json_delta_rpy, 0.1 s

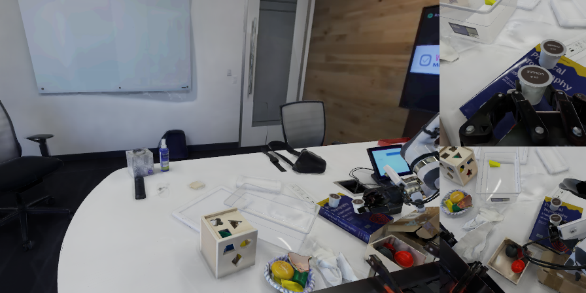R 530 -203 84, 43 71 -56, 86 -51 1, 39. Camera -147 609 661, 90 -28 -35, -29 -96 3

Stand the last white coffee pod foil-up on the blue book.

{"arm": {"position": {"x": -0.1, "y": -0.1, "z": -0.4}, "grip": 0.00}}
